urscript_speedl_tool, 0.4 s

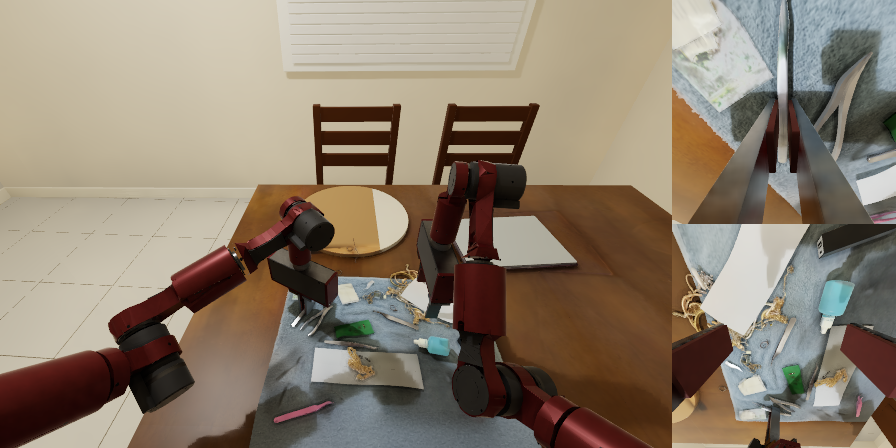R 193 550 456, -1 100 1, -3 1 -100, 92. L -79 640 494, 1 100 0, 85 -1 -52, 7. Base. Camera 662, -1 61 79, 100 1 0

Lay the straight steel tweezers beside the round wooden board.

speedl(in_tool([0.000, 0.000, 0.000, 0.00, 0.00, 0.00]), a=5) # right
rq_move(1) # right
speedl(in_tool([0.001, 0.005, -0.004, 0.00, 0.00, 0.00]), a=5) # left
rq_move(255) # left
set_base([0.000, 0.000, -0.008])
